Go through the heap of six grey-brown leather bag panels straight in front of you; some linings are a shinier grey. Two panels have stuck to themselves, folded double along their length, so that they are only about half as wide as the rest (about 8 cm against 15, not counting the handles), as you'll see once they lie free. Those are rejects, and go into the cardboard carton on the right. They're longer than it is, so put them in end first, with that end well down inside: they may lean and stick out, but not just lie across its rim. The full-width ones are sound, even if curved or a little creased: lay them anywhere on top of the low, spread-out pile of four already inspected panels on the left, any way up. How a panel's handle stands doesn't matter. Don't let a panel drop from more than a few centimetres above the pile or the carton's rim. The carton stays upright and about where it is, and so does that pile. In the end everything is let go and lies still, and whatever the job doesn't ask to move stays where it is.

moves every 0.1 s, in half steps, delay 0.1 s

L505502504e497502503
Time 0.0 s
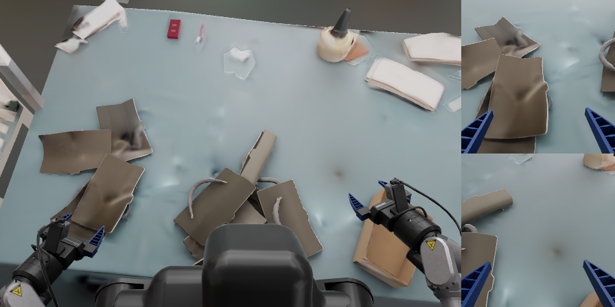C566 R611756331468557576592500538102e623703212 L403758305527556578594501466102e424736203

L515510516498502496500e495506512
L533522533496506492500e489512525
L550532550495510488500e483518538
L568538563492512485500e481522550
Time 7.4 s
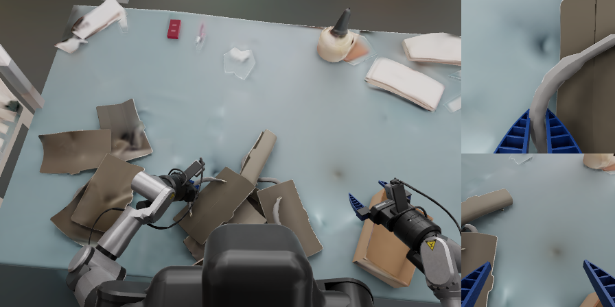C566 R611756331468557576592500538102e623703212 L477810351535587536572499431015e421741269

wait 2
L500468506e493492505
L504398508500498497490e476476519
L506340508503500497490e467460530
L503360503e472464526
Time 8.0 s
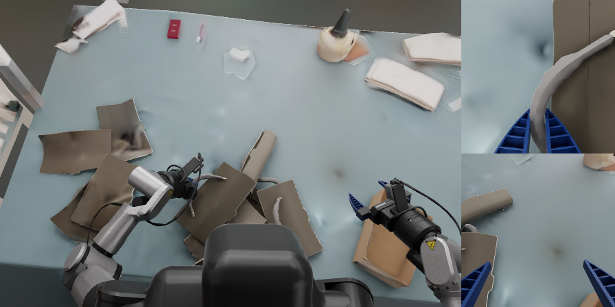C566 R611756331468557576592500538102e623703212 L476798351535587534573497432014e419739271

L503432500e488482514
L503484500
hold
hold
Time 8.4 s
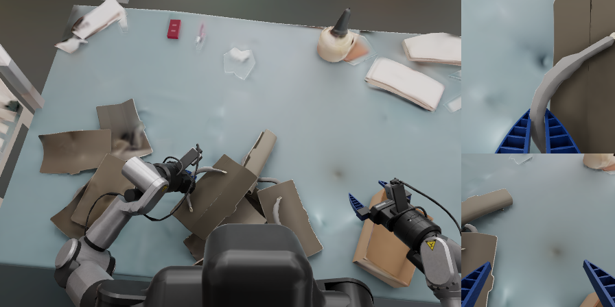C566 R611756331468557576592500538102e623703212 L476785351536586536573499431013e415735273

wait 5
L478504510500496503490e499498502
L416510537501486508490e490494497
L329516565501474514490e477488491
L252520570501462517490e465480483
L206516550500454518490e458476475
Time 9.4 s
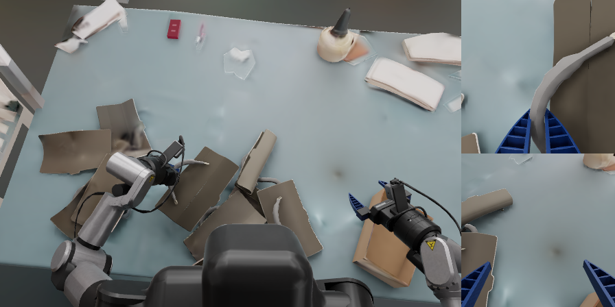C566 R611756331468557576592500538102e623703212 L454787360525588540580504440013e413733272

L186512515499452517490e458474472
L199506478498456514490e461474472
L239502452497460510490e465476473
L304500444498468506490e473480480
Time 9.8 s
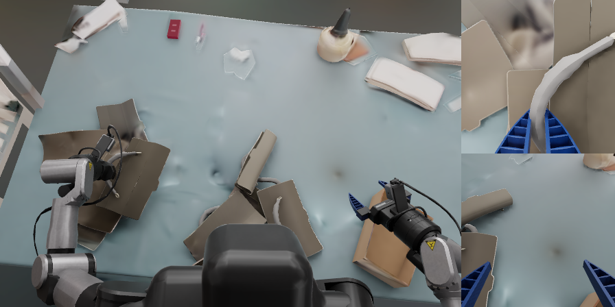C566 R611756331468557576592500538102e623703212 L395790361503590543593513466013e405729267

L382498460499480504490e483488486
L450500481500492503490e492496494
L487498497
L496498499
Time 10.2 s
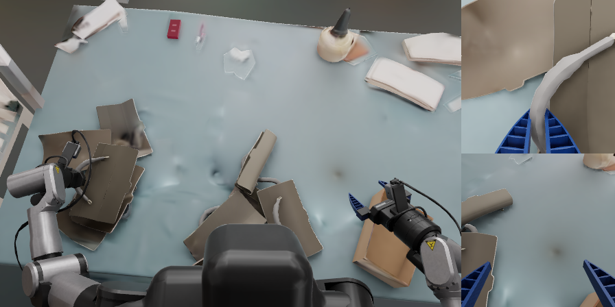C566 R611756331468557576592500538102e623703212 L374790354496591542596515477013e402726265

hold
hold
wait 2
L496522502e506504505
L497566500e518514513
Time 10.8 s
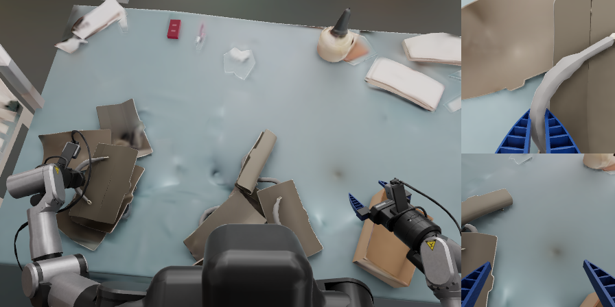C566 R611756331468557576592500538102e623703212 L373790354495590542596516477013e402727265

L505582497e522518514
L510550495e513510509
L507518498
L507508498
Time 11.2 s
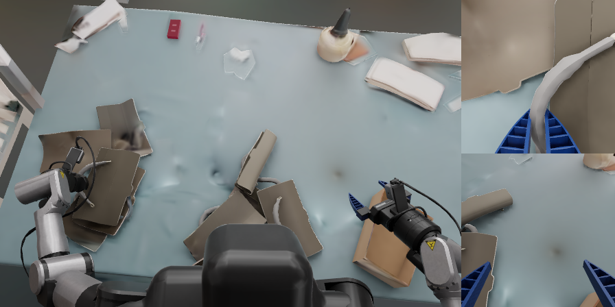C566 R611756331468557576592500538102e623703212 L373800355495590543596516478013e405729266

L507506498
L507506498
L507506498
L505506497
L504506498
L504504498
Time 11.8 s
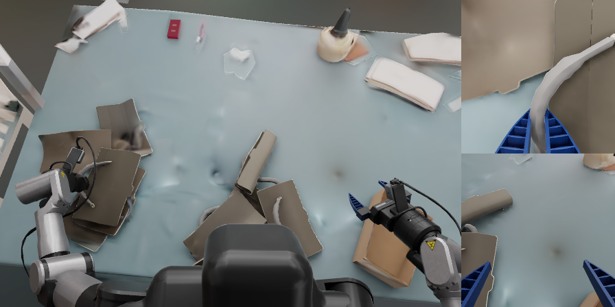C566 R611756331468557576592500538102e623703212 L373800355495590543596516477013e405729266

L503502497
L501502498
L501502498498500499524
L498502499498500499524
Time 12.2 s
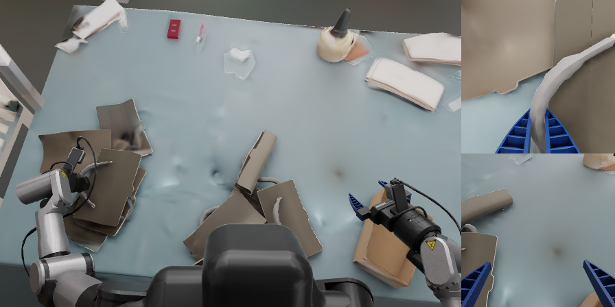C566 R611756331468557576592500538102e623703212 L374801354495591542596516477015e405729266

L497498500500500500519
L496492505
L496494505
L494498500
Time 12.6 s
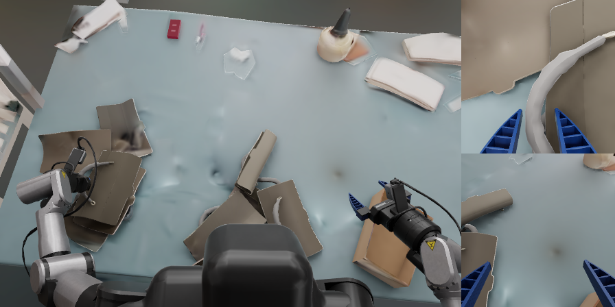C566 R611756331468557576592500538102e623703212 L374801354496591542596515477036e405729267

L494498500
L497498500
hold
L500488497
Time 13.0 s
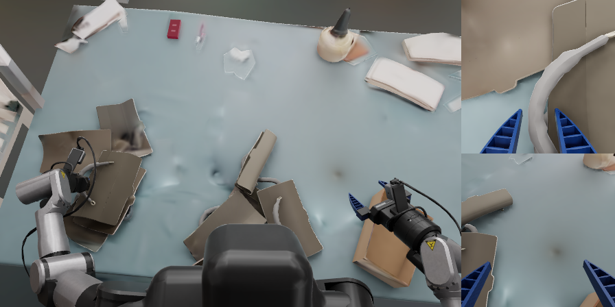C566 R611756331468557576592500538102e623703212 L374801354496591542596515477036e405729266

L501476493
L501472490
L502474488
L502474486
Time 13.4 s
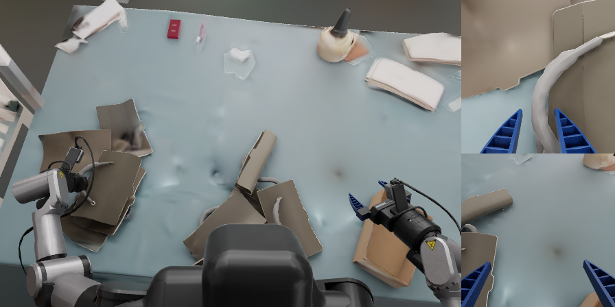C566 R611756331468557576592500538102e623703212 L374797353495591542596515477036e403728264

L502476488
L502476491
L501474493
L500470494
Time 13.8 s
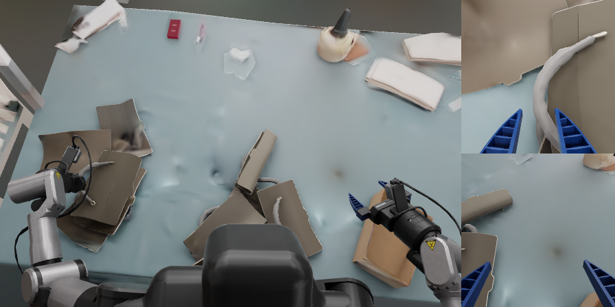C566 R611756331468557576592500538102e623703212 L374791351495591542596515477036e401727261

L501470493e479478488
L502472494e478476486
L501478493
L504490495
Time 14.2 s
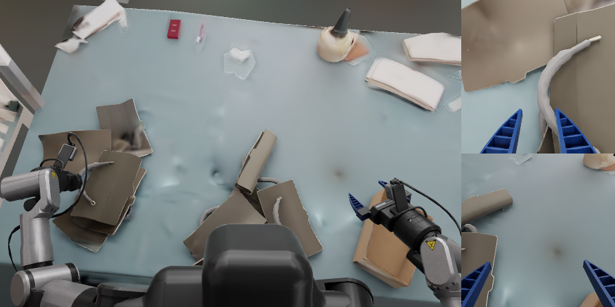C566 R611756331468557576592500538102e623703212 L374785350495590542596515478036e398724259

hold
hold
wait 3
R502502501e499504502
R505510507499506504500e498512506
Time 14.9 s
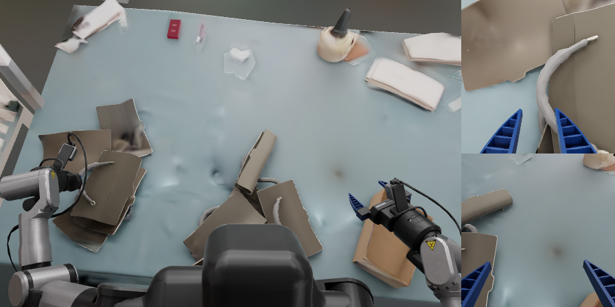C566 R611756331468556576592500538102e623704213 L374784350496591542596515477036e398723259

R512522513495512509500e495526512
R513532522493516515500e493540520
R511542530492518519500e490552531
R503554537491520523500e486562538
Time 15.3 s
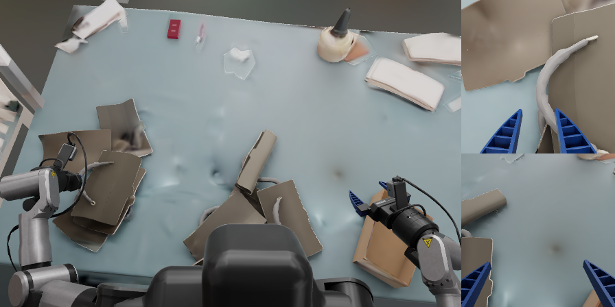C566 R613761334471557576595509530102e622710216 L374784350496591542596515477036e398723259

R494564545487522528500e481568550
R479572553484522531500e478572563
R460578563480522533500e472572576
R437582568477520533500e465570588
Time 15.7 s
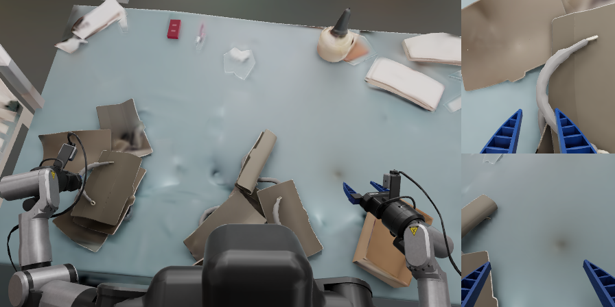C566 R611775342472560575595530511102e618723226 L374784350496591542596515477036e398723259

R415580575476518532500e458564599
R396576580473516532500e454556607
R377566580471512528500e447544615
R366554578471508522500e440532617
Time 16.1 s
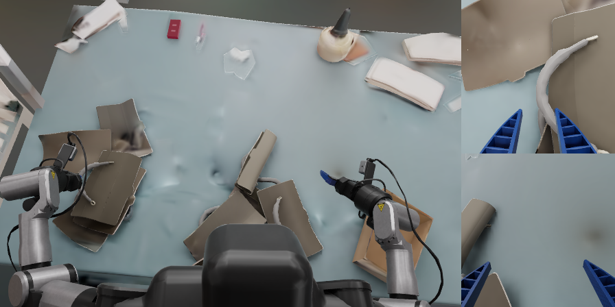C566 R595792356468568566586550490102e609734245 L374784350496591542596515477036e398723259

R360542575472506518500e436520616
R360530570473504511500e433508613
R366518562476504503500e432496605
R375504554480504499500e433488595
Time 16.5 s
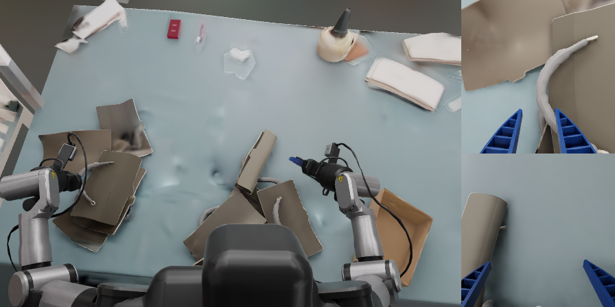C566 R569801369464577553579555473102e597738267 L374784350496591542596515477036e398723259

R390496546483502496500e436480585
R405488540485502493500e441476576
R425486533489502491500e448474561
R441484526494502492500e456478546
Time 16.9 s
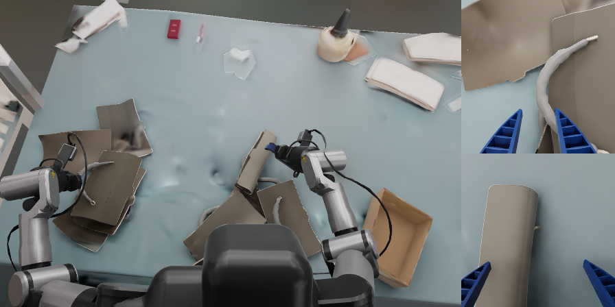C566 R549801378469584544580548464102e585735283 L374784350496591542596515477036e398723259

R459488518495502493500e467482533
R475492511e480488520
R489496504e492494509
hold
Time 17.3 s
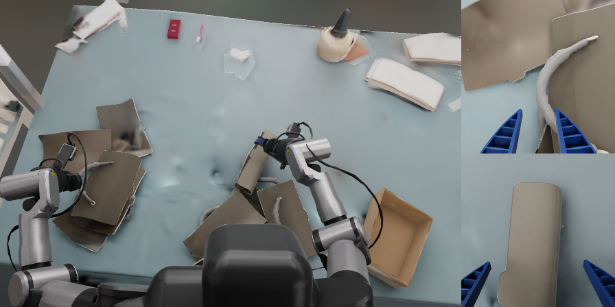C566 R542799381472586542581545462102e579732289 L374784350496591542596515477036e398723259

hold
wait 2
R499504504e495498503
R493516515e484492513
R485530524e471486522
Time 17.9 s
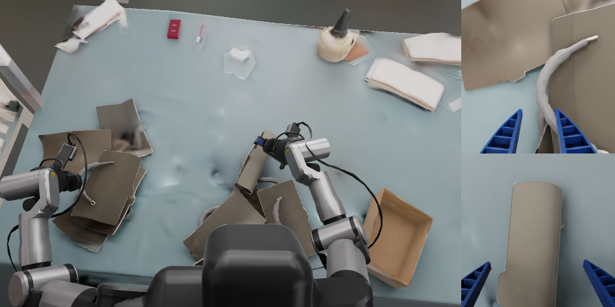C566 R542800382473587542581544462102e578731290 L374784350496591542596515477036e398723259

R479538524e461480527
R479542519e458478528
R483536514e464480524
R489524507e476486516
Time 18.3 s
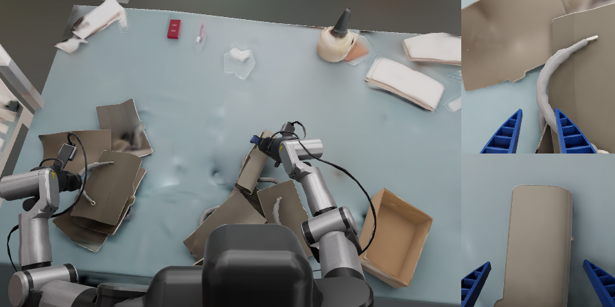C566 R539807386473586542581544462102e572728295 L374784350496591542596515477036e398723259

R495508503e489494507
hold
hold
hold
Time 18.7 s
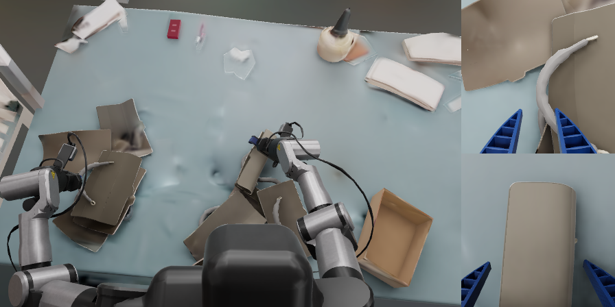C566 R538809387473587542581544462102e569726296 L374784350496591542596515477036e398723259

hold
R500500500501500498460
R500500500501500498460
R498500499500500500460
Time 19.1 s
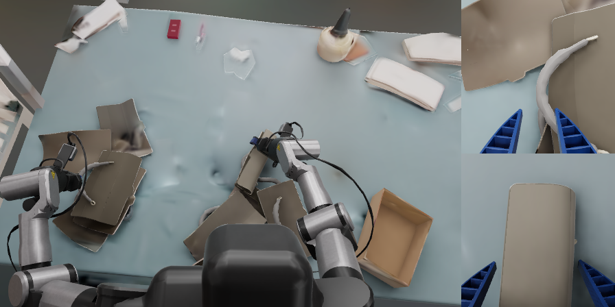C566 R538809387473587542581544462081e569726296 L374784350496591542596515477036e398723259

R500502500500500500460
R500502500500500500460
R500502500500500500460
R500500500500500500460
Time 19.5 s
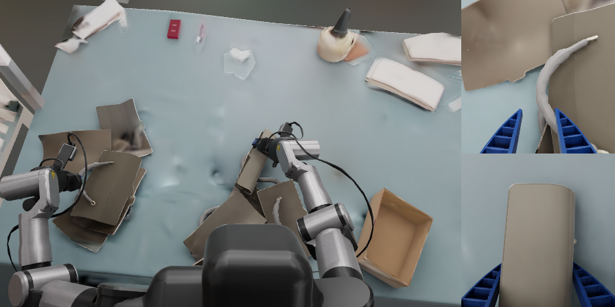C566 R538809387473586543581544462068e569726296 L374784350496591542596515477036e398723259

R500500500
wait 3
R499486504e503498503
R497446513e510490506
R495400522499500502490e521482510
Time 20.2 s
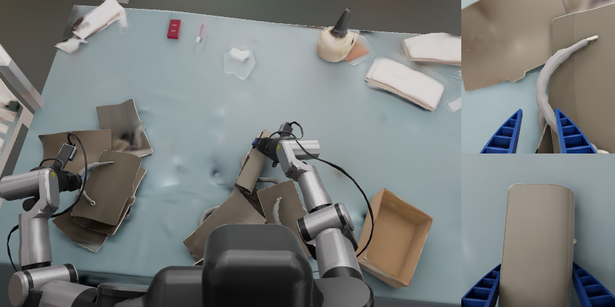C566 R537807387473587542581544461067e570726297 L374784350496591542596515477036e398723259

R497370529e525476514
R499374523e525478514
R501412514504498498490e519484508
R501458508e510492503
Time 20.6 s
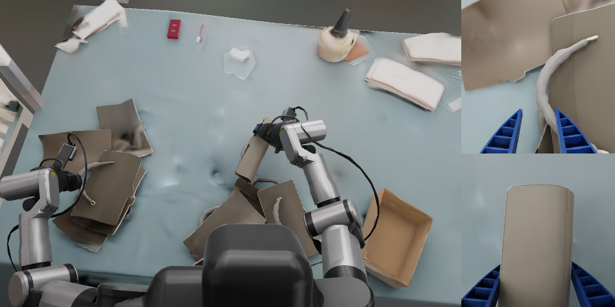C566 R537787390473587541581544461067e573723299 L374784350496591542596515477036e398723259

R499486504
R500494503
R500494503
R502496501
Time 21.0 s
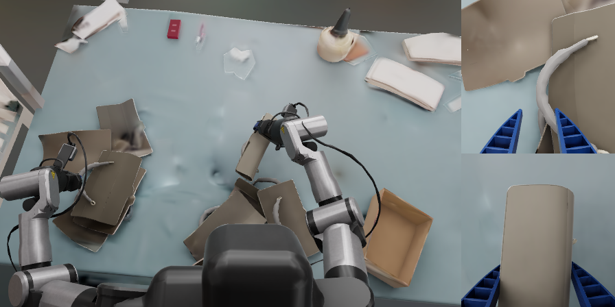C566 R537784391473587542581544462067e574722299 L374784350496591542596515477036e398723259

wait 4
Re504506495
R504502495503500505490e509514489
R510502488504498511490e518528476
R525506482506498515490e524536465
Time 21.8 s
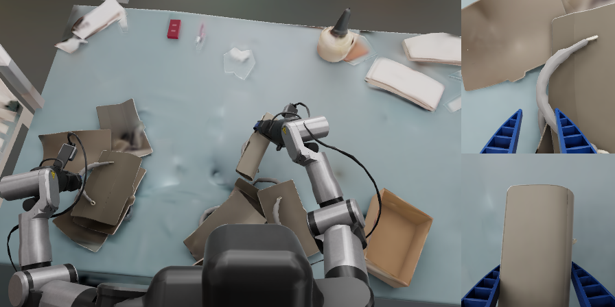C566 R537783390471586543581546463067e576723297 L374784350496591542596515477036e398723259

R542502481509500518490e529542456
R565500476511502518490e535548443
R593498471514506517490e540552431
R622494464518510513490e542552420
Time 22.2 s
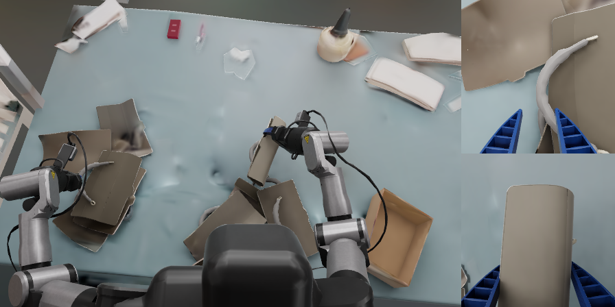C566 R547783386460578548575558468067e582732288 L374784350496591542596515477036e398723259

R655492453522514505490e542550407
R681488441525516498490e541544396
R702484422526518488490e539538389
R717476401525520477490e536528384
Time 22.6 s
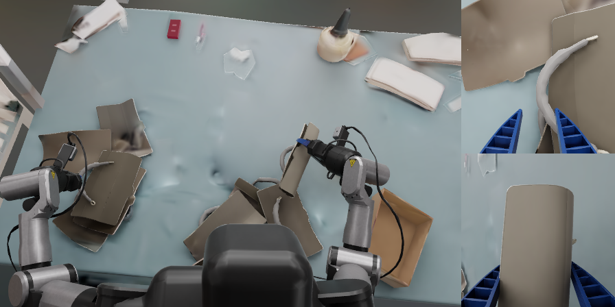C566 R577780376463568563572564473067e590741270 L374784350496591542596515477036e398723259

R719466381522520468490e531520380
R710458366518520463490e527508381
R694450358513518456490e522500385
R673444355509516452490e515492392
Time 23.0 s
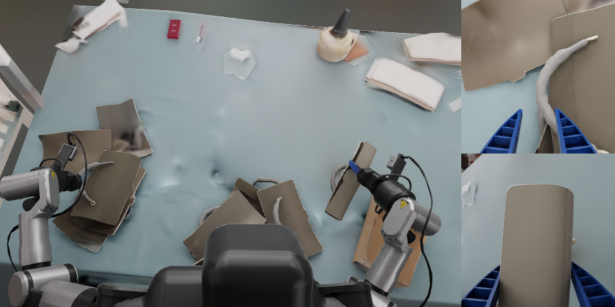C566 R619772353487563577583550473067e596744247 L374784350496591542596515477036e398723259

R645438363503512453490e512486403
R615440377499510457490e509482418
R588446399498506462490e504484433
R560458423498504472490e503486450
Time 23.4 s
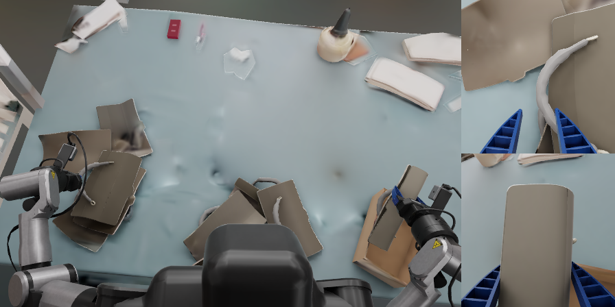C566 R646760328512561578592523469067e598742230 L374784350496591542596515477036e398723259

R534474453497504485490e502490470
R514490480498502493490e502496488
R504498495
hold
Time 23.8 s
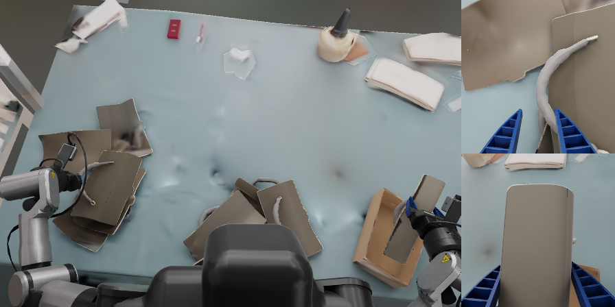C566 R651755320519560578594513467067e598740224 L374784350496591542596515477036e398723259

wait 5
R504512501e494502500
R509548505503498503490e482510503
R510598506e465520504
R505638504e452526507
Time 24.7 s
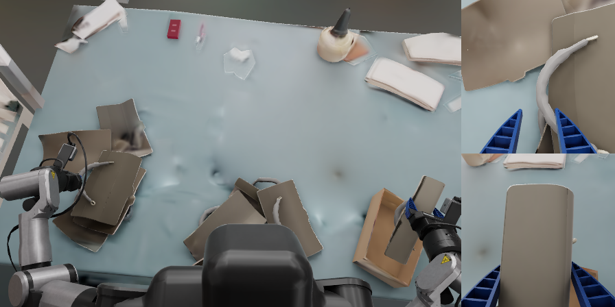C566 R653761320519559578594512468067e596742224 L374784350496591542596515477036e398723259

R493654499e448526509
R483642496497502503490e452522507
R481598494e468514504
R487542500e487506502
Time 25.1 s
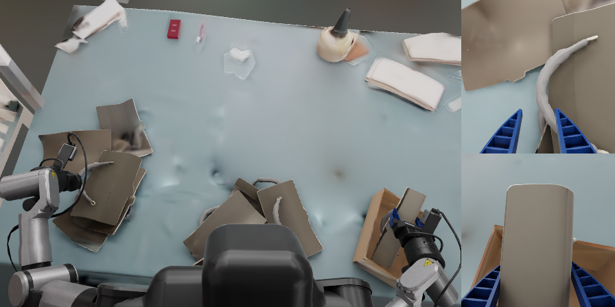C566 R653788319519560578594512468067e588746225 L374784350496591542596515477036e398723259

R496508502
R499500504
hold
hold
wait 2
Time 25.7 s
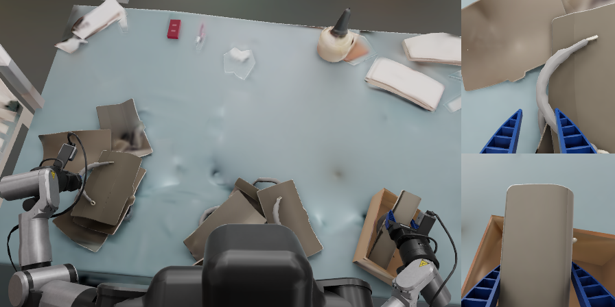C566 R652791319519560578594513467067e586746225 L374784350496591542596515477036e398723259

hold
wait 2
R500500500500500500524
R500500500500500500524
R500500500500500500520
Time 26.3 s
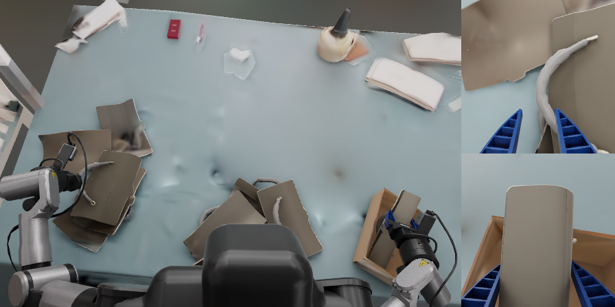C566 R652791320519560578594513467077e586746225 L374784350496591542596515477036e398723259

hold
hold
hold
hold
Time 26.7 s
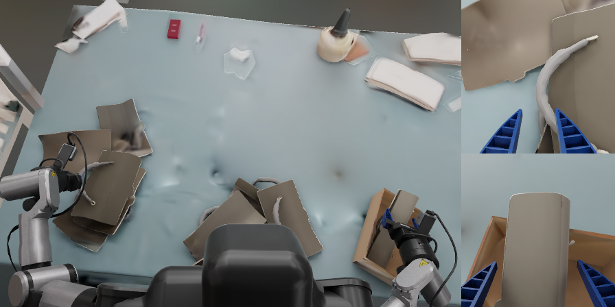C566 R652791320519560578594513467088e586746225 L374784350496591542596515477036e398723259

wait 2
R494474476
R488448453
R493428452
R496422465e516474448
R500412484e532470456
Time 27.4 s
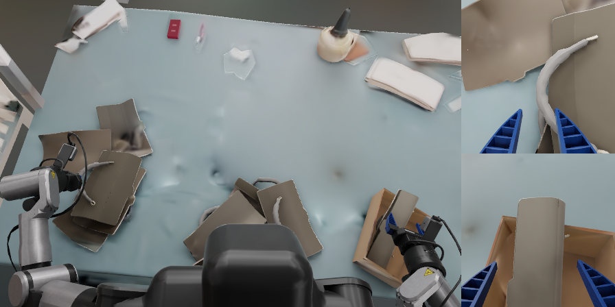C566 R650781313518560578593514467088e586744219 L374784350496591542596515477036e398723259

R502414491
R503446497
R503480497
hold
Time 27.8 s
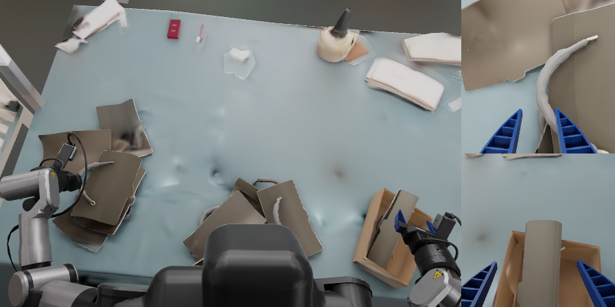C566 R650768312519560578594513467088e591740214 L374784350496591542596515477036e398723259

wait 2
L514500502500504500500e498500499
L554502504500516494500e498500496
L611504502499530486500e496500492
L665508488497544479500e496498486
